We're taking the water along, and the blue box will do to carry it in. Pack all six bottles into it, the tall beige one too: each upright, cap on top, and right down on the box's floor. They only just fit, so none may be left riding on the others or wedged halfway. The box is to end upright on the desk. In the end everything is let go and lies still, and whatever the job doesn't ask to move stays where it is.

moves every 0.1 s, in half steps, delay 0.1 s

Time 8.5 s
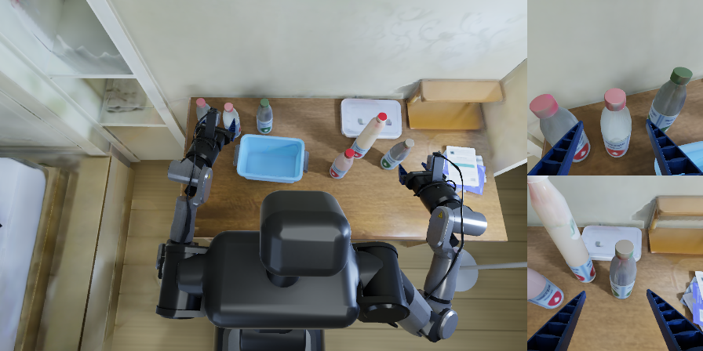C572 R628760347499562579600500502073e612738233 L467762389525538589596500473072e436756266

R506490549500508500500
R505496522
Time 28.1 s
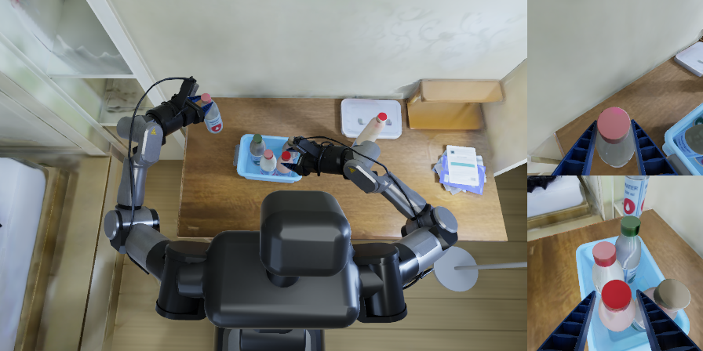C572 R520765352427561529536499593049e616727283 L456742394553552567579499439038e409728288

R514492489 L555374448504518500490e486458520
R525480483 L556376446504516500490e487452523
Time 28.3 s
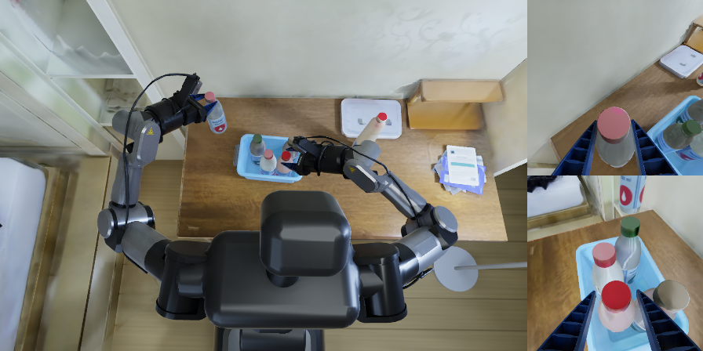C572 R521765352426561529536500593049e616726283 L462730388557552564575499434038e407723290

R547450498501506503500 L561386440507518499490
R559428510502510505500 L565398435506518501490
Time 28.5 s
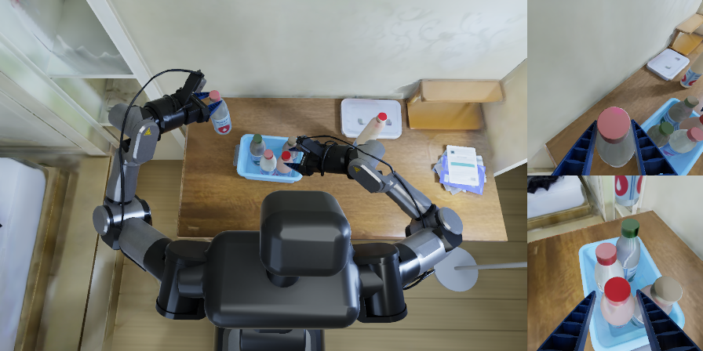C572 R524761351426561529537500593049e619724282 L468719382561552560571499429038e406719292

R566416539505518509507 L563432434503516499490e481454502
R565416561506524511507e516482485 L561456438504514500490e477462492
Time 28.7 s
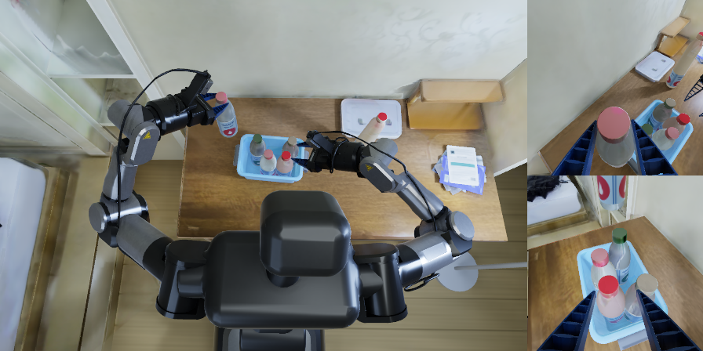C572 R530752353426558533541500591051e622720280 L475710375565551556566499425038e405715293

R576422566506524511508e514488484 L568486428502514501490
R586426562506522511505 L583490415503516499490
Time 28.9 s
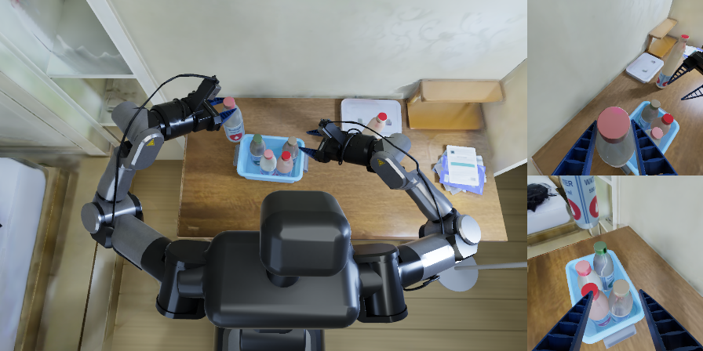C572 R538740362426552543550500586058e625717278 L483708366568551552561500421038e403711292

R603440554505520509506 L564492433503512499490
R611448546505518509500 L542492457503508499490e490482493
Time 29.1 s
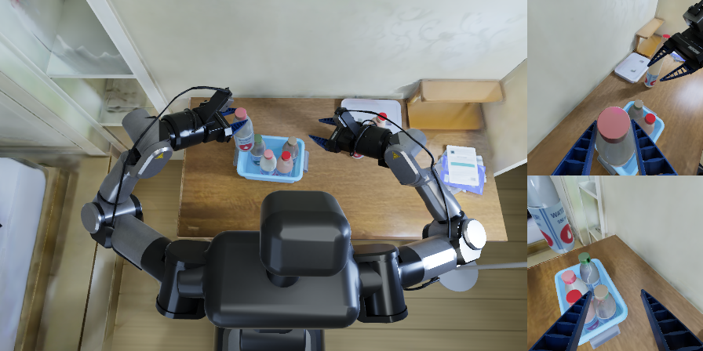C572 R548733368428548550556499583062e626715276 L491708357570552549557499418038e403711292

R619464537504516506505 L521490483e486478492
R625474531502514505500 L507492494
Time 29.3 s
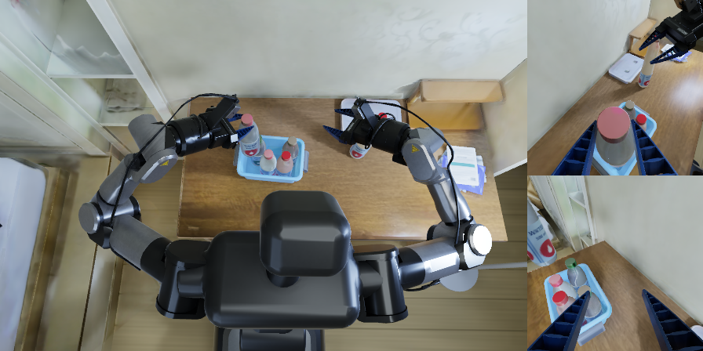C572 R560728372429545555561499580065e628714273 L493708355571551548556499417038e402710291

R626490518500512504505 L502492501
R624500508502512505500 L502492501
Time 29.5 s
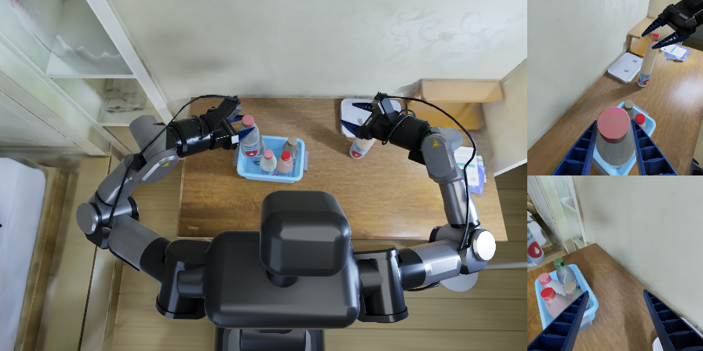C572 R570726374430543557563499578067e628713272 L493708355571552548556499417038e402709291

R619518495502512505500e500522471 L502492501
R613534484500510504500 L502492501e492488494
